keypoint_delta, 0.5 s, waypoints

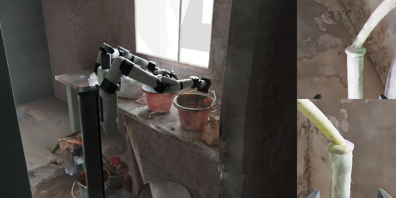R 430 587 1815, 50 56 66, 38 -83 41, 40. L 229 587 1984, 80 56 -19, -56 82 5, 40. Camera 827, 0 34 94, 100 0 0

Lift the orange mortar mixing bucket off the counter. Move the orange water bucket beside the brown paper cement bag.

R516517522498500501498500500 L530521493498502501503495501
